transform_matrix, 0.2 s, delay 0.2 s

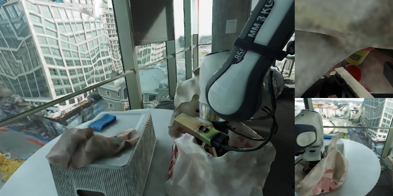R 399 63 81, -3 4 -100, 99 -15 -4, 62. Camera 168 424 470, 80 -50 -34, -56 -82 -11
matrix: 0.153 0.988 -0.029 0.399 0.987 -0.152 0.042 0.063 0.037 -0.036 -0.999 0.081; gripper: 0.062

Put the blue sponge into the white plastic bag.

matrix: 0.078 0.997 -0.011 0.418 0.993 -0.078 -0.088 0.071 -0.089 -0.004 -0.996 0.165
